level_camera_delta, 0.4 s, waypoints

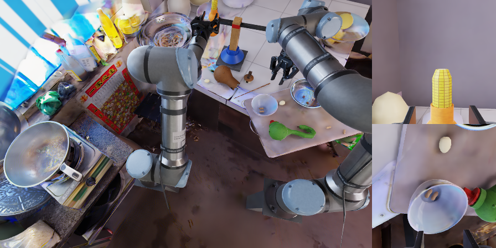R 349 776 558, -22 88 -42, 52 -26 -81, 46. L 50 641 882, 36 -10 93, 93 4 -36, 60. Camera 973, -10 91 41, 99 11 0

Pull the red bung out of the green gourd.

R525500428469531487500 L500500500500500500499
